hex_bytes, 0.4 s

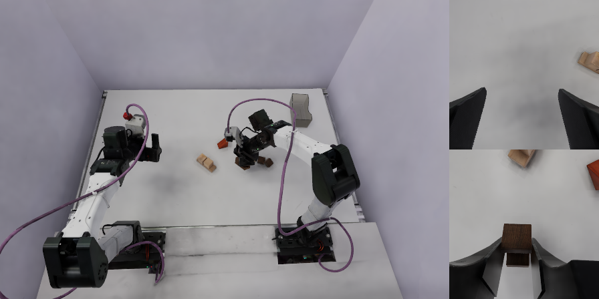R 88 861 457, -63 78 -1, 14 12 98, 30. L -263 784 466, 22 57 79, 97 -8 -21, 91. Camera 952, 2 86 51, 100 -3 0

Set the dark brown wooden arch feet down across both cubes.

7976E17C1887B6876BD02800800800800800800000
